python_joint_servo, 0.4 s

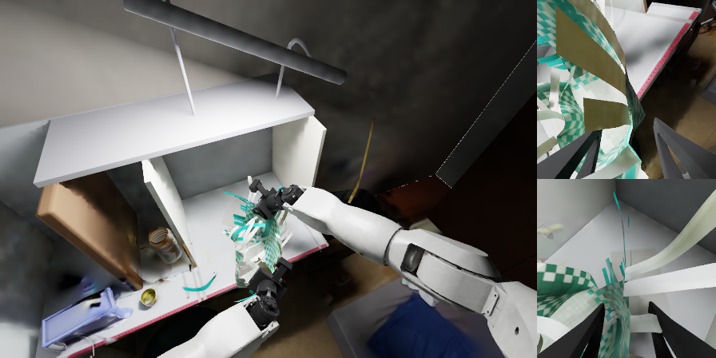R joints -48 -17 75 57 -40 -23 19, 698 96 196, 36 60 -71, 86 -50 2, 47. L joints 7 33 -58 -99 30 36 -37, 458 56 140, 72 -9 -69, -45 -82 -37, 56. Torso joints -60. Base. Camera 155 61 958, 67 -1 -74, -2 -100 0
right.servo_j([-0.841, -0.290, 1.315, 0.987, -0.695, -0.393, 0.323])
right.gripper.move(0.047)
left.servo_j([0.114, 0.570, -1.006, -1.724, 0.523, 0.623, -0.639])
left.gripper.move(0.056)
torso.move(-0.060)
base.move(0.000, 0.000, 0.000)

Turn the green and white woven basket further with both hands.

right.servo_j([-0.841, -0.290, 1.316, 0.987, -0.693, -0.392, 0.330])
right.gripper.move(0.001)
left.servo_j([0.114, 0.566, -1.006, -1.723, 0.523, 0.623, -0.639])
left.gripper.move(0.012)
